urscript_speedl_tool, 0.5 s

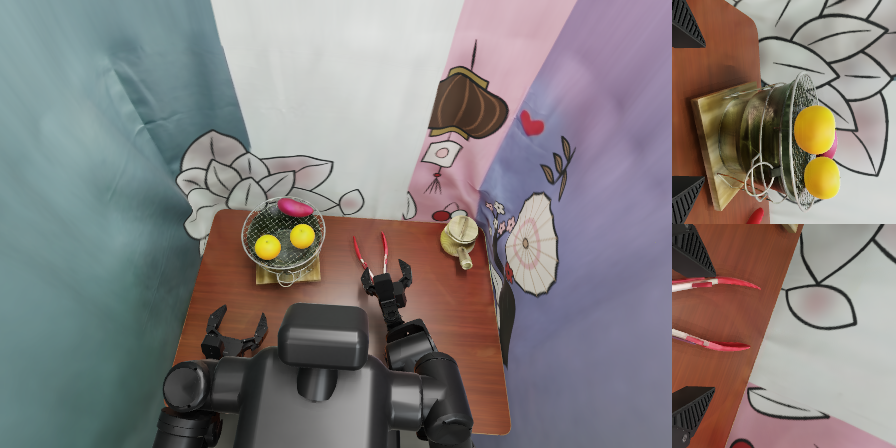R 172 1166 542, -5 44 90, 96 -24 17, 97. L -241 1133 390, 19 27 94, 98 1 -20, 108. Camera 1261, 2 86 51, 100 -2 0

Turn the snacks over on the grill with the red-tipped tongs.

speedl(in_tool([-0.024, -0.011, 0.024, 0.07, 0.05, 0.16]), a=5) # right
rq_move(24) # right
speedl(in_tool([0.000, 0.000, 0.000, 0.00, 0.00, 0.00]), a=5) # left
rq_move(0) # left
